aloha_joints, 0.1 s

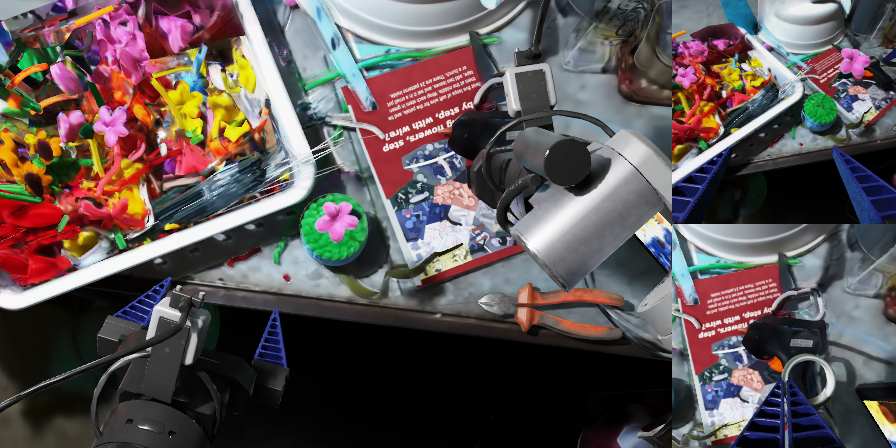R joints -43 -19 43 -83 -24 74 -55, 441 -50 82, 40 13 -91, 30 -95 0, 5. L joints 49 17 -12 -140 11 28 93, 245 220 165, 80 -12 -59, -14 -99 1, 103. Camera 178 100 1062, 17 3 -98, 15 -99 0
[0.847, 0.293, -0.206, -2.438, 0.187, 0.493, 1.630, 1.00, -0.750, -0.338, 0.755, -1.443, -0.410, 1.285, -0.966, 0.05]

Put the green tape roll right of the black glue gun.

[0.847, 0.293, -0.206, -2.438, 0.187, 0.493, 1.630, 1.00, -0.806, -0.369, 0.688, -1.276, -0.475, 1.208, -1.036, 0.00]
